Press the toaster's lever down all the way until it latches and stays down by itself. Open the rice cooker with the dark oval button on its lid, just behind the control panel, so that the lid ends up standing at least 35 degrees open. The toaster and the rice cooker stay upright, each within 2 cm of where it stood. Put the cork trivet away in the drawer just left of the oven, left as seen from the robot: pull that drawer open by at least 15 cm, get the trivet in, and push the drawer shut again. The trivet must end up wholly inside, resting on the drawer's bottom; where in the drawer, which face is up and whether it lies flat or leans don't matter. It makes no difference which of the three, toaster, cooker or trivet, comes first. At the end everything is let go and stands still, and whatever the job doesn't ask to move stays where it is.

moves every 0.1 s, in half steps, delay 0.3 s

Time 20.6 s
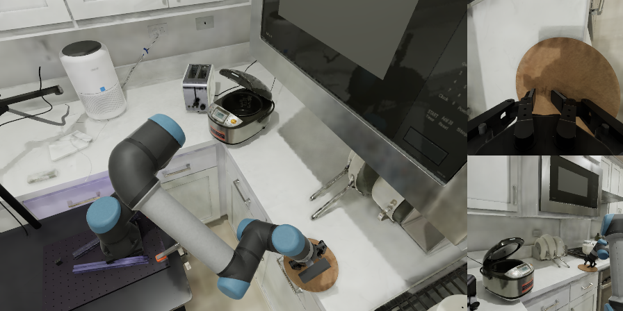C546 R570726345546587519420550466029

R494500502
R494500502
hold
hold
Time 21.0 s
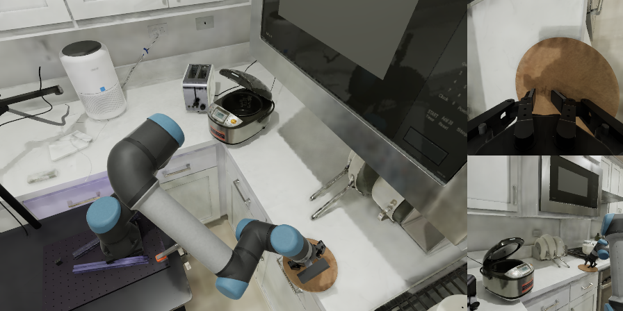C546 R569726345546587519420550466029

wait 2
R491480496502500499500
R484460494502500496500
R443456482505500492500
R409468473504500491500
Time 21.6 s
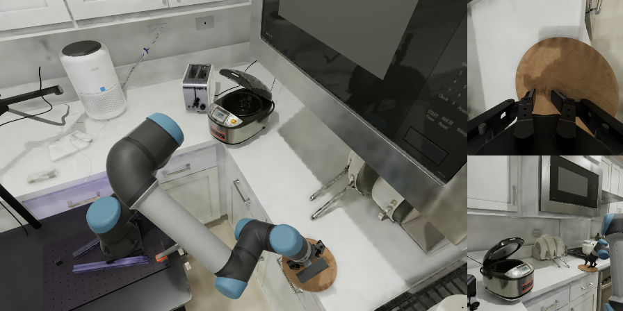C546 R568726345546587519420550466029

R375484461505500490500
R367492459504500488500
R375510464504500488500
R391520470502500489500
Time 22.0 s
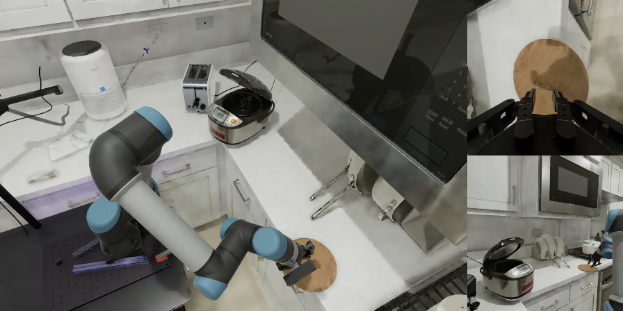C546 R556720342549584521422554467029

R436552486504498491500
R469578501504498491500
R505608516503500493500
R516618521503500493500
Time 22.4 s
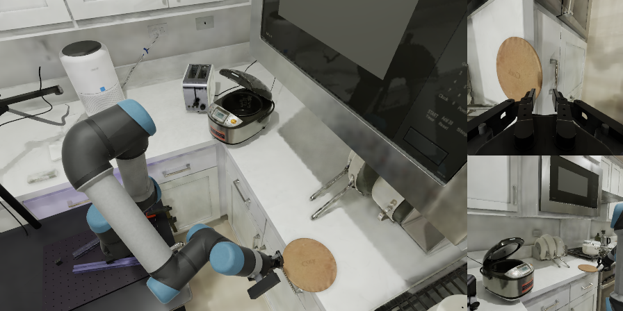C546 R535723335555580523426559468029

R524622523503500493500
R522618524503500493500
R520600523
R516586521502500496500
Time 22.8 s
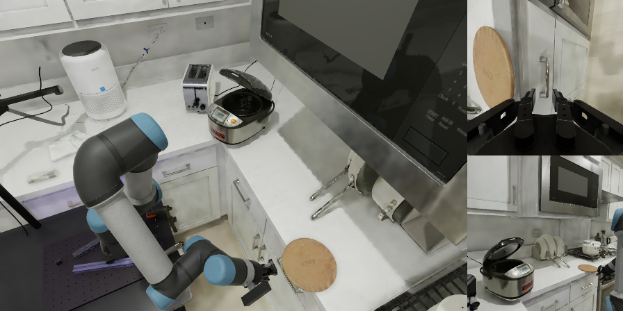C546 R534742338558577525429563469029

R511556514
R508538509
R506514506
R507508503
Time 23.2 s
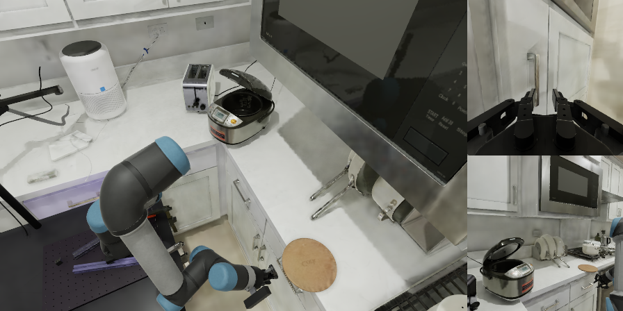C546 R537759341561575525431566470029

R506500501
R506500501
R506500501
R506500501
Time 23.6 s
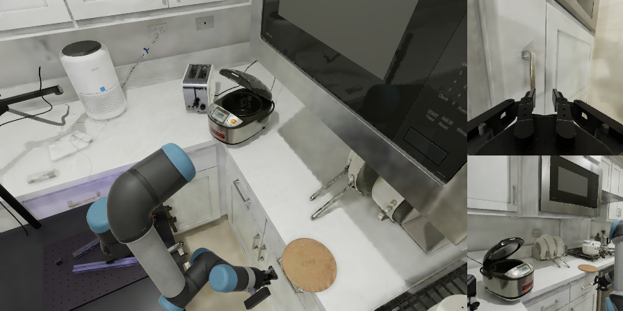C546 R537762342561575526431566471029

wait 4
R506502501
R511506502
R529514508
R540520510
R552526514
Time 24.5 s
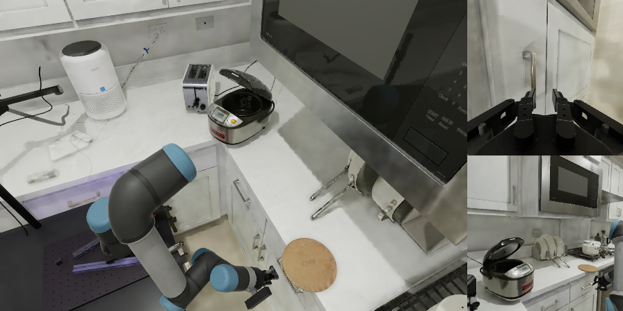C546 R538763342561575526431566470029

R553528516
R545526514
R531524511
R519520507
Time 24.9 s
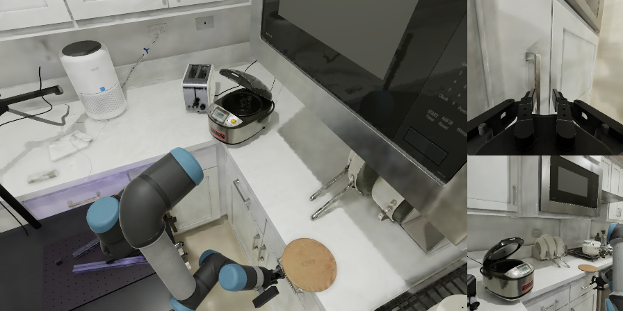C546 R546766344561575526431566470029

R516520506
R512516504
R510514505
R507508503
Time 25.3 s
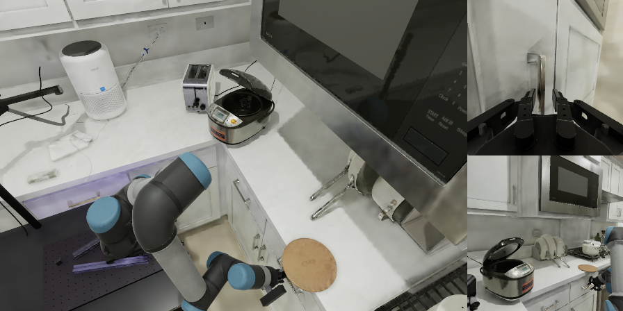C546 R552771346561575526431566470029

R506506501
hold
hold
hold
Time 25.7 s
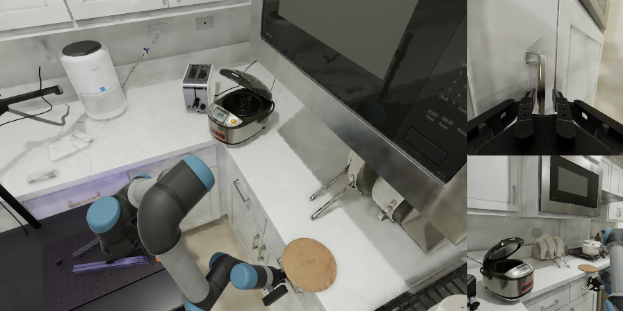C546 R553773347561575526431566470029

hold
R496502498
R492504498
R465506487
R442506476
R411504462
R398504456
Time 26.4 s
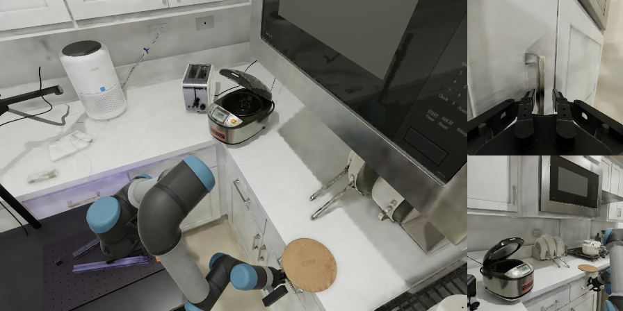C546 R553773346561575526431566470029

R389504452
R390504454
R390504454
R388504455
